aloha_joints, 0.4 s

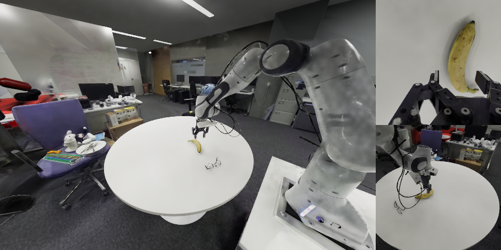R joints -9 33 3 -109 -2 143 23, 626 -66 87, 0 2 -100, 49 87 1, 68. Camera 168 542 571, 63 -64 -44, -72 -70 0
[-0.163, 0.568, 0.057, -1.905, -0.028, 2.491, 0.400, 0.77]

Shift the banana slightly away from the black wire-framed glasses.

[-0.132, 0.595, 0.031, -1.869, -0.038, 2.479, 0.483, 0.77]
